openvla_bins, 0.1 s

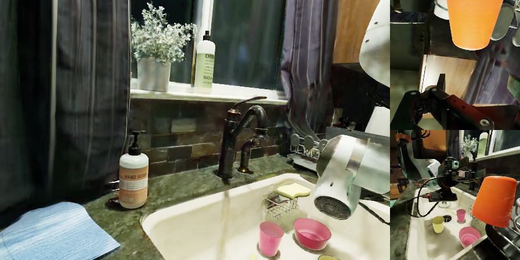R 509 36 695, 62 -39 68, -72 5 69, 87. Camera 291, 9 -98 -18

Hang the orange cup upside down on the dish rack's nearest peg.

128 128 128 128 128 128 255
